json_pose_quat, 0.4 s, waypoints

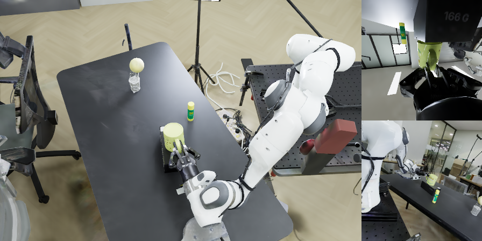R 581 227 153, 28 -96 8, 96 28 0, 19. Camera 621 921 1206, -5 -61 -79, -100 7 0
{"arm": {"position": [0.581, 0.227, 0.153], "rotation": [0.588, 0.405, 0.543, -0.442], "gripper": 0.019}}

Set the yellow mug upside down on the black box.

{"arm": {"position": [0.584, 0.224, 0.139], "rotation": [0.581, 0.411, 0.550, -0.436], "gripper": 0.000}}
